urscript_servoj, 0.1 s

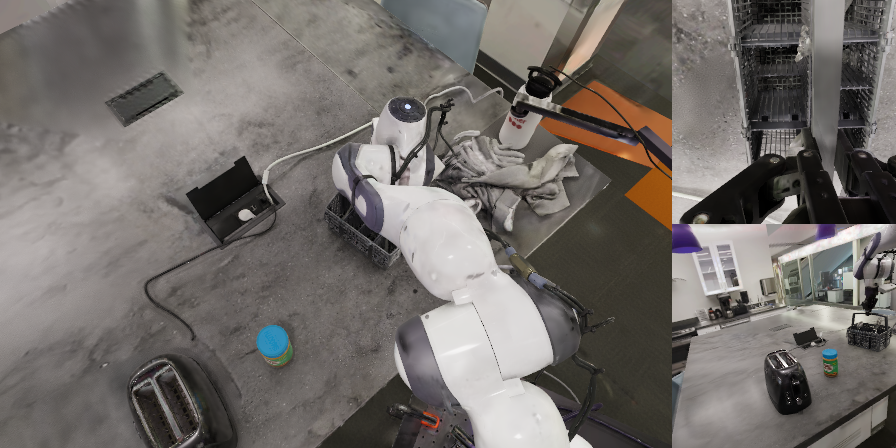R joints -22 28 -31 -102 23 132 -47, 455 -508 213, 12 -4 -99, 31 95 0, 18. Camera 274 85 1219, 20 -42 -89, -91 -42 -1
servoj([-0.3854, 0.4858, -0.5357, -1.7749, 0.4088, 2.2979, -0.8204])
rq_move(204)

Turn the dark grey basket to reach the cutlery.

servoj([-0.3189, 0.4518, -0.5849, -1.8399, 0.4006, 2.3527, -0.6220])
rq_move(255)
